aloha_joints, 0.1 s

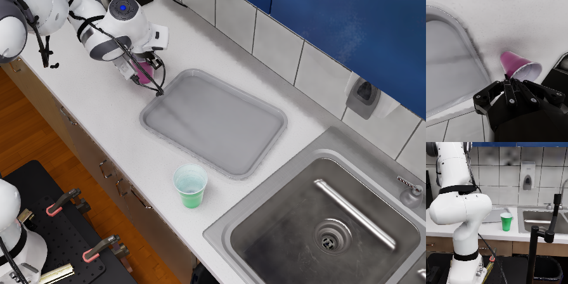R joints 32 26 -10 -118 40 163 -11, 634 247 102, 31 26 -91, 2 96 28, 7. Camera 104 -623 1063, 39 43 -81, 74 -68 0
[0.555, 0.457, -0.169, -2.051, 0.697, 2.851, -0.194, 0.08]

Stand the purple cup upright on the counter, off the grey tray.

[0.539, 0.467, -0.152, -2.041, 0.716, 2.861, -0.218, 0.09]
